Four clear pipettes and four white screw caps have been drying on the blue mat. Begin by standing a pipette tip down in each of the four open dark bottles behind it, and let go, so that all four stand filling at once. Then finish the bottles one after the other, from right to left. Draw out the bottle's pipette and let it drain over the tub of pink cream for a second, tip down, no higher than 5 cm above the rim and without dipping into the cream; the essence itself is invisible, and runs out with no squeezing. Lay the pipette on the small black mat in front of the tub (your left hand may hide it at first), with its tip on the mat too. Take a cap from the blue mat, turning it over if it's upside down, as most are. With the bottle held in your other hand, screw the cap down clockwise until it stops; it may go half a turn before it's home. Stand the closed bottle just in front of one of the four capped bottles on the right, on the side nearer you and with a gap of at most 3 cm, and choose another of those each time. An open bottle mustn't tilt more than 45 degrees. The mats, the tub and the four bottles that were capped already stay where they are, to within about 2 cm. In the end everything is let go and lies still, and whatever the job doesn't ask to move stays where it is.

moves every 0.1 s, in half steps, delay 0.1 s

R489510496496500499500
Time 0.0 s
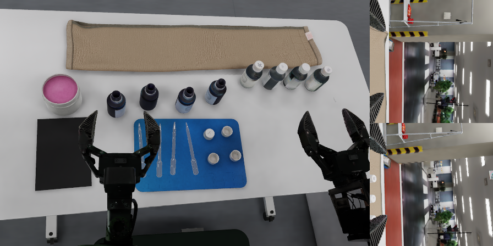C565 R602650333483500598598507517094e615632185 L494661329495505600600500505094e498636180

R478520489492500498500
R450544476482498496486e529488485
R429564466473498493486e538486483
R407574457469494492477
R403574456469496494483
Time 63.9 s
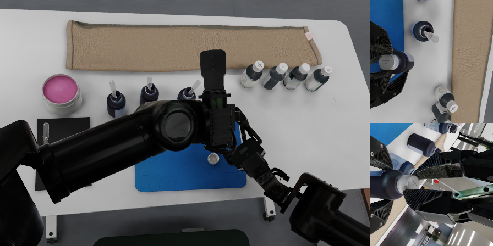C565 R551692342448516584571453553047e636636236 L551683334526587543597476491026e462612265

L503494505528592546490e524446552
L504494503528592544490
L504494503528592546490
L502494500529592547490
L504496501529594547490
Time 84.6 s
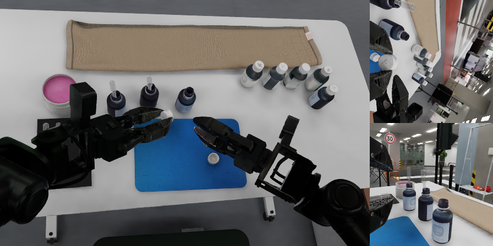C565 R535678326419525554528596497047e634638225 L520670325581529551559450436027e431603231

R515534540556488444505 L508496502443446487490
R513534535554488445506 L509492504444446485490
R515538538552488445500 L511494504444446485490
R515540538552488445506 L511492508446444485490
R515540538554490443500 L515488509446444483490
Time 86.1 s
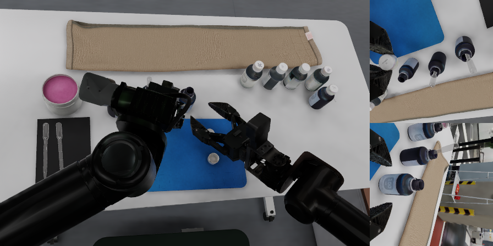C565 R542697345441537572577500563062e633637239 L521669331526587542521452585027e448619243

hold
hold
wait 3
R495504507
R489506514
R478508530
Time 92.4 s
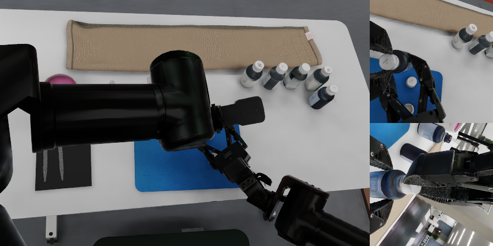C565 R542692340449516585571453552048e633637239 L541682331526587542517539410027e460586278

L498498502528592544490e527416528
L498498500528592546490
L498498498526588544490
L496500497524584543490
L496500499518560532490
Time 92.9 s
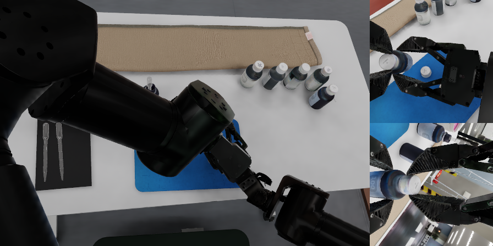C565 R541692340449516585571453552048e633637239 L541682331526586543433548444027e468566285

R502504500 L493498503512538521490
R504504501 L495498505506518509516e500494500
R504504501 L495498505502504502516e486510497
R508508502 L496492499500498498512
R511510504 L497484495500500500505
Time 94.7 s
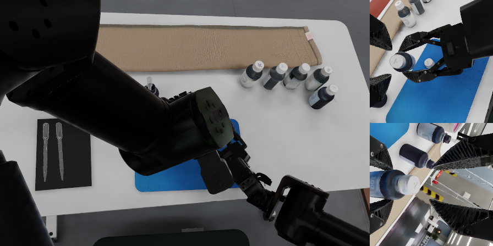C565 R541692339449516584571453552047e633637238 L538674327526587543416542466041e467555283

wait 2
R515498505497506504490 L498500502499494494500
R531498510495512505490 L493502503499488485500
R565496523494524511490 L485506505497478475500
R593492533491536516490 L478508506492468466500
R613494537488542518490 L474508507492462458500
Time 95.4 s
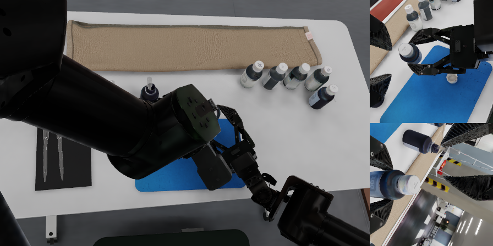C565 R552692343460517590581460543047e634637236 L537674329532583545427552456041e460559280

R615492537488544520490 L474508509493460452500
R617496537486544520490 L469510510491456451500
R615496537488544520490 L467510512489454451500
R615502539488544520490e480510478 L469510510490456449500
R613514539488544520490e470512486 L465512511491456451500
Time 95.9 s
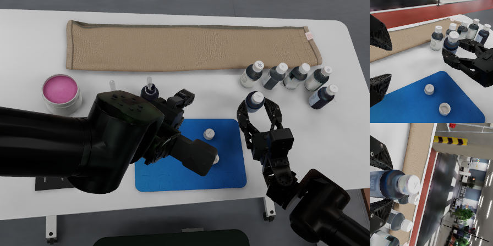C565 R583691354495524597597479510047e635637231 L531674333547568556477571433041e442574267

R615522537488546520490 L465514511491456451495
R615528537488544520490 L467512510491456451495e472558444
R612524543488544520490 L465514509489456451495e480556449
R611522545488544518490 L465516509489456451500
R586520538493534515490 L464516509491456451500
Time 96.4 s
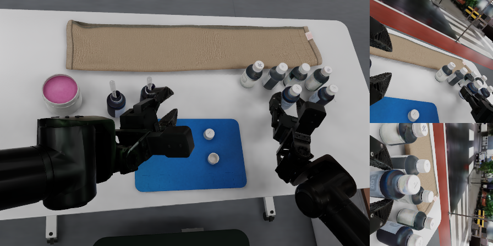C565 R613699363528538588596495471047e628639233 L523674337549549572537562431036e435587254

R564520529496526511490 L466516508491458451500
R531518516497514505490 L466518508491458451500
R508510512 L466516508491456451500
R497506505e507494516 L473518505489458453500
R495504503e512494513 L476516506491460453500
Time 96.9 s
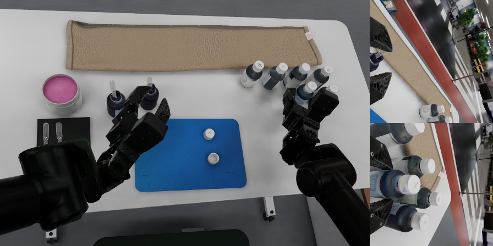C565 R625704367539544581590500456047e624639239 L514675342536534587583530453036e435598248

R497498505 L478514506492464458500e518550479
R497498504 L481516502491468462500e518548479
R497498504500500500514 L485512501494474470500
R495498503500500500513 L492510498496484481500
R496498501500500500511 L498508498498492491500
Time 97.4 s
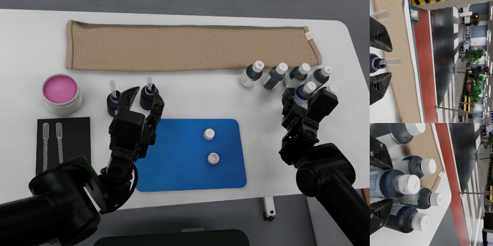C565 R625704367539543581590500456052e625639241 L508676344521529593598497479036e439607244

R496500499500500502505e509496504 L500506498
Re509496504 L504504499
R501496504
L502502498
hold
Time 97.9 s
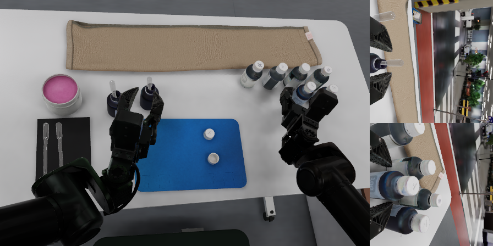C565 R625703368539543581590500456060e626638241 L508677344519530594598494482036e439608244

hold
hold
hold
hold
hold
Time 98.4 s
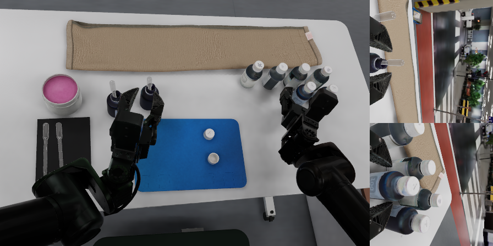C565 R625704367539544581590501456060e626638241 L508677344519530594598494482036e440609244

hold
R497496495 L503502505
R496494491 L504504511
R491490484 L505508525500502498500
R490490480 L507512538
R485484475 L506508542
R484482468 L508506540
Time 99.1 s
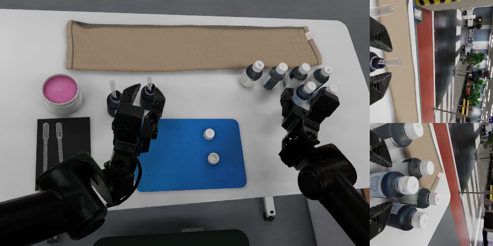C565 R623701365540543581590501456060e628638238 L509679349520530593598493481036e442610246

R482482466 L504504529
R482482466 L502502519
R483484470e520496482 L500502510500500500493
R487486475e519496485 L501500506500500500493
R491488484 L499498504502500500472
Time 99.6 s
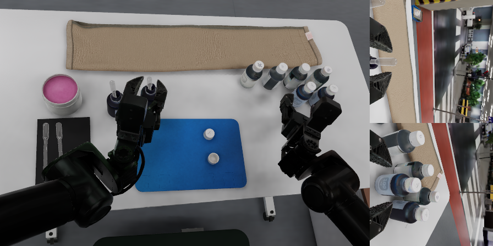C565 R620696357540544581590501456060e632638233 L510680354520530593598493481033e445612249

R491492486 L500498502502500500475
R494498491 L498486500500500500483
R497502495 L498476498500500500495
L494442499
L494418499
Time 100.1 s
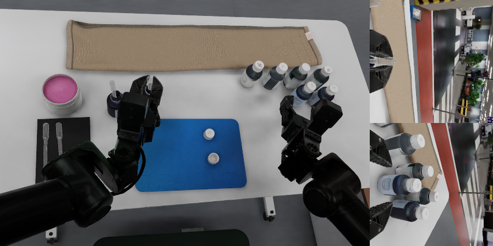C565 R619694355539543581590501456060e633638231 L511677353520530593598492481009e443610249

L492398500
L494392499e460454478
L487394495502498500491e461454470
L477398493
L449414482500492502504
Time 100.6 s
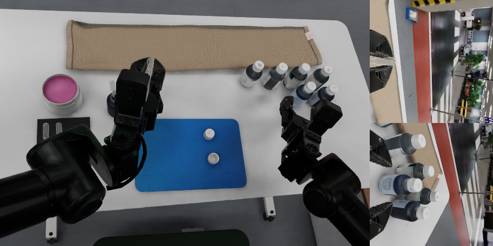C565 R619695355539544581590501456060e633638231 L508654352519530593598493482009e434598244

L421422476497486504500
L402438468495482505490
L392442468497480505491
L393478483497482505504
L396506500497482505500
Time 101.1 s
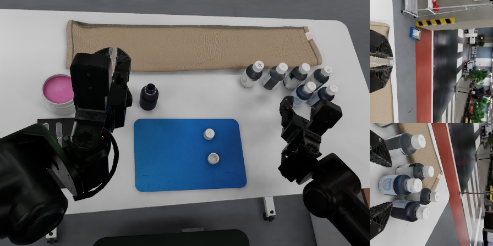C565 R619695355539544581590501456060e633638231 L487639345506535594600495496009e424585232

L399544517495482505490
L398568529495482505491
L406580530493482505504
L415576530493484503500
L439554520496490501490e509528508
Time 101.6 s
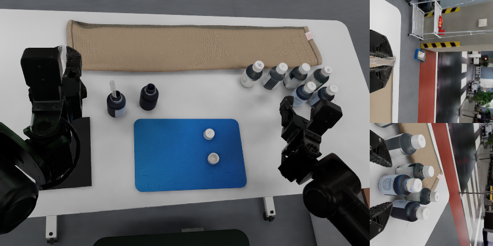C565 R619695355539544581590501456060e633638231 L462652350490538592599499512009e424585230

L459536512498494502491e506522501
L483518505500496502504
L494508501
L500500500500500500490
hold
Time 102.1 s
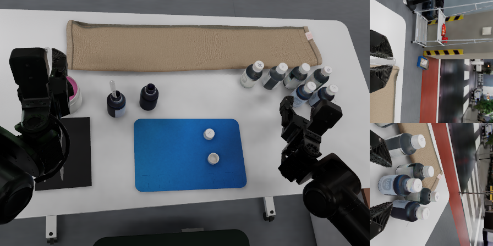C565 R619695355539544581590501456060e633638231 L455658353485540591599500516009e425589231

L500498500500500500504
hold
L498500500500500500490
hold
L498500500500500500504
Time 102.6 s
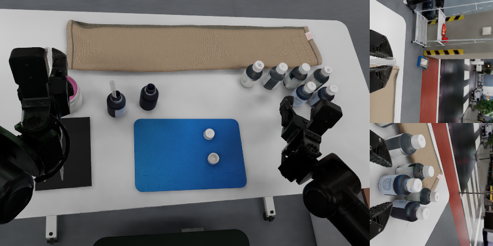C565 R619695355539544581590501456060e633638231 L455658353485540591599500516009e425589231

hold
L500500500500500500490
hold
L500500500500500500504
hold
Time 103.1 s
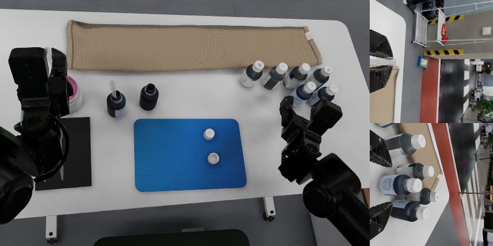C565 R619695355539544581590501456060e634638231 L455658353485540591599500516009e425589231

L500500500500500500490
R489500494500494500500 L501500484
R478502487500490500500 L504498468500500500504
R464508475498482500500 L509504433496500499500
R454510466496478499500 L514508407494502499490
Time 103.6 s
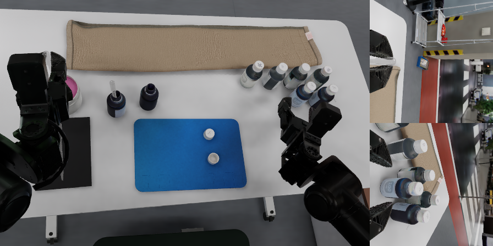C565 R616695354535543583592501461060e635637230 L456657348485540591599500516009e424587229

R443510456496472497495 L515536413474502497491
R432510450496468499495 L514558429456502493504
R430516443494466499493 L518560463447502491500
R425514444496464499495 L514568482438502492490
R426514442496462499494 L518564502440504492491
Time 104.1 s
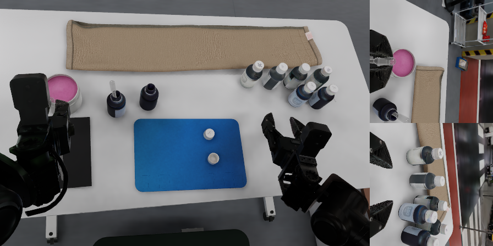C565 R599697343511546588599500488054e643634224 L459673328489572569599500516009e423582225

R426514442494464499495 L515566505440504492504
R426514442494464499494e520488483 L514570503441504490500
R423512444496464499500e515490487 L509570504441502490490
R428514443496464499494 L506566509456500495491e566550601
R425514444496464499500 L506564513472500498504e564548578
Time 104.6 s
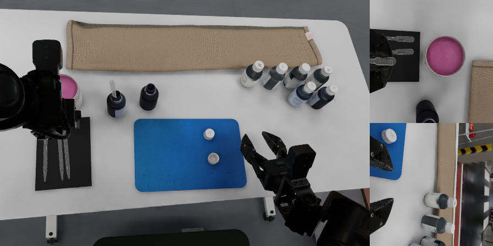C565 R579700329482549585598499522046e649631220 L462693324498598519599500512009e432590248

R431510448496466499494 L504564509486500497500
R430508451496466499500 L502558513496500499490
R440506462496470499495 L500552512
R447504467498476500500 L500550508498500502504
R462500478500482500500e498502502 L500538502
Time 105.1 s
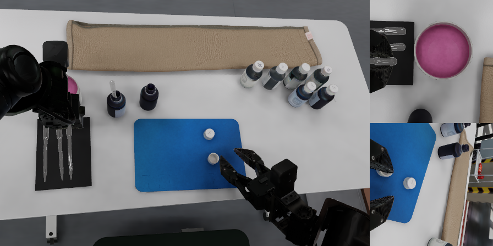C565 R562703316458552574587500549039e652629222 L463707328499599511599500512009e442598259

R471502480498486500500 L500528498498500500490
R485500491 L500516498
R492500498 L500510498500500502504
R498498502 L503506496500500502514
L503504496500502500508
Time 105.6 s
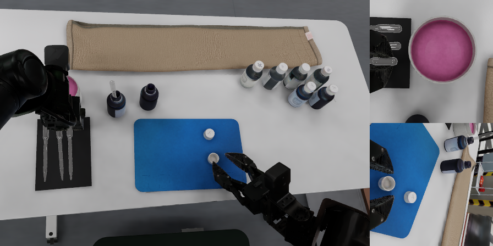C565 R557703313452553570583500556038e652629223 L462711329499599511599500513010e445599261

L504502499500502500505
hold
hold
hold
hold
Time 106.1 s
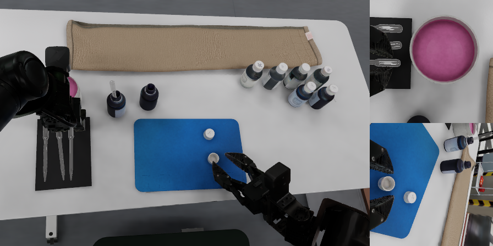C565 R557703313452553570583500556038e651629223 L462712328498599510599500512017e445600261

hold
hold
hold
hold
R495508505 L500492500
R492514509 L500486500
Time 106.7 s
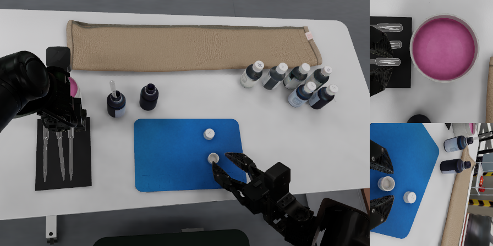C565 R557703313452553570583500556038e651629223 L463712328499599510599500512017e445599261

R491528515 L500474500503502496500
R488538518 L502466500505504495500
R493534513 L509458498510508492500
R497526505 L515452495514512489500
R500516502 L527448489524520482505
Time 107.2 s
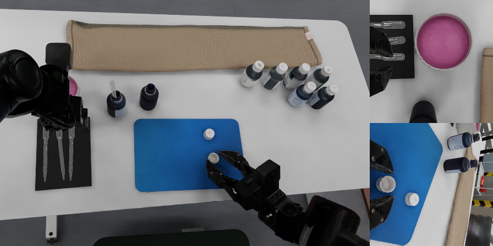C565 R555710316452553570583500556038e646632224 L466704328505599515600494507017e440596256

R500510500 L540450482529526475505
L546452472532530472507
L546452472532530472505
R500502500500500500479 L545452468532530472507
R500502500500500500479 L547452471533530470505
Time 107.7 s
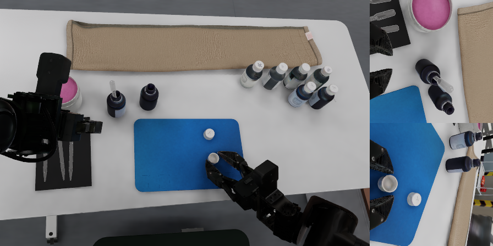C565 R555711316452553570583500556036e645633225 L479690325535586538593473476024e428589238

R500494500500500500485 L545458466532530472507
R500488500500500500491 L545460468532530472505
R496464501497502505491 L547460467530530471507
R494446501494502509492 L545462470532530472505
R475434503482506527490 L542464472532530472507
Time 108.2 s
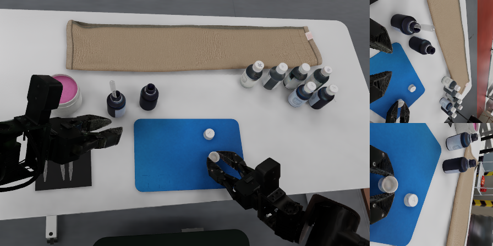C565 R554707316451553569583504556027e646632225 L494676320569556546570463439033e424586227

R460436504469512543490 L542466472532530474505
R447438508460514555490 L542474482525524478505
R439440508455516562490 L538486491518516483500
R440444513453518562490e456524485 L533490496514512489500
R438446512453516562490e448526486 L529496498510510492500e513534505
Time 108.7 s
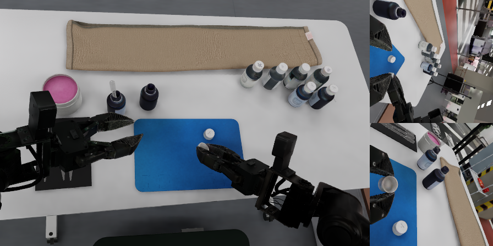C565 R541691317434549558574557536027e644633224 L505667315588529539547469417040e426593228

R441448511453518562490 L520500502505504495500e510526502
R443450511453518562490 L513504505
R439452508453516562490 L504506503
R441454511453518562490
R441452509453516560490 L498504502
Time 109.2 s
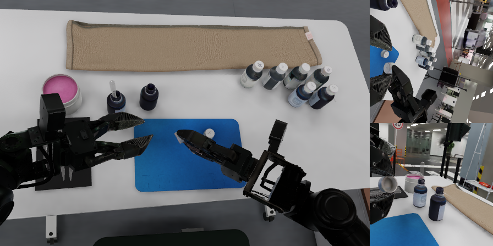C565 R524677319419529551529595492027e631639221 L510666315590524537543470415040e428597229

R444456505456514557490
R460472506468512540490
R473484503479508524490e492502509
R490494500489504512490e512498513
R495502495
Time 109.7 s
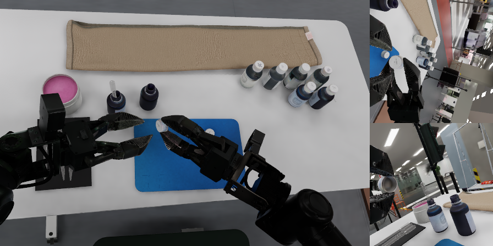C565 R514668320417512554490592463027e620642220 L510667316590524537543470415040e428597229

hold
hold
hold
L504500501
L509500504
L519502508
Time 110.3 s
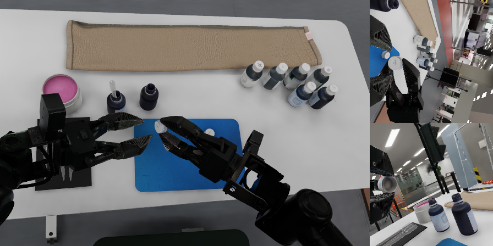C565 R514668320416512553489592463027e621642221 L510667316589525537544470415040e428598230

L528500512
L530500512
L528500512
L521500508
L513498507
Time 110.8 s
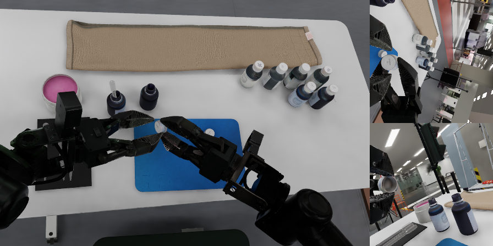C565 R514668320416512553489592463027e621642221 L516668318590525537543470415040e430600232

L505498505
L504498503
L502498502500502500477
L500498502500502500477
L500496502502500500483
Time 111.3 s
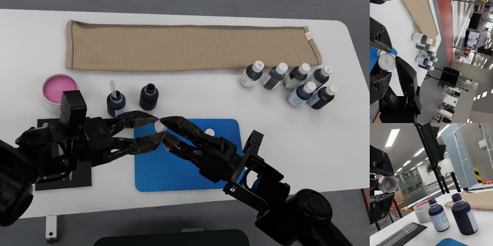C565 R514668320416512553489592463027e621642221 L517669318590525536543470415031e430601233

L500496502502500500491
L500498500500500498491
L500498500500500498491
hold
hold
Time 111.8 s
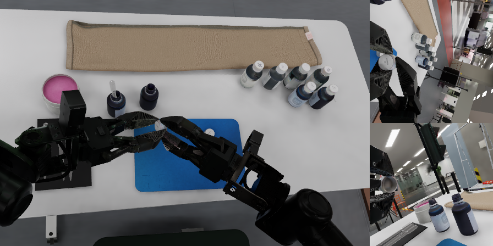C565 R514668320416512553489592463027e621642221 L517669318590524536543470415027e430601233

hold
R502500500500500498518
R502500500500500498518
R511500494500500500514
R521496488502500500506e538492502
R534498484507498493500e555488501 L491500496
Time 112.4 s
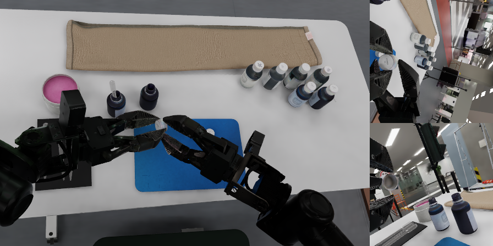C565 R515668319416512554489592463043e622641221 L517668319590524537543470415027e430601232

R541504480513494484500 L481496492
R530516504529492469500 L469496492488488500490
R511530525542488453500 L465494491478478496490
R498530542549486447507 L475498491461462492490
R492534549552486445507 L486504497447450489490
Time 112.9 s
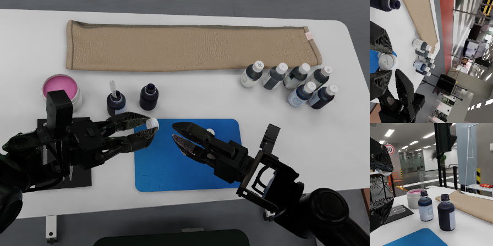C565 R521674320417523552518597486044e632639225 L511667319585526546553459426027e428596229

R490536551552486443508 L499500494443448487490
R488534551552484443505 L500500498442446486490
R488532551552484443506 L500498498442446484490
R489534553552484443500 L502496498444446485490
R486534550552484445506 L502496500443446487490
